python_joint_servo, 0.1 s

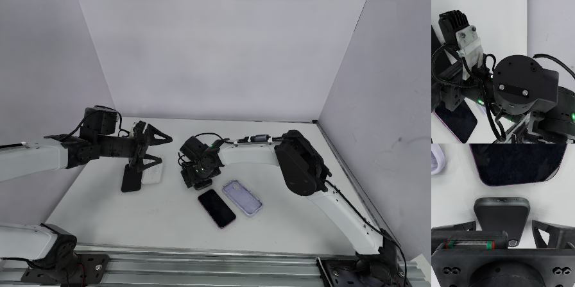R joints 58 146 117 -36 13 24, 344 76 16, 42 24 -88, -51 86 -1, 98. L joints -23 67 40 -5 38 -57, 272 176 219, 38 -82 -42, -1 -46 89, 99. Camera -198 11 652, 76 0 -65, 1 -100 2
right.servo_j([1.012, 2.542, 2.044, -0.620, 0.235, 0.416])
right.gripper.move(0.098)
left.servo_j([-0.396, 1.165, 0.697, -0.095, 0.666, -0.998])
left.gripper.move(0.099)

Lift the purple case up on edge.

right.servo_j([1.011, 2.543, 2.042, -0.612, 0.227, 0.417])
right.gripper.move(0.099)
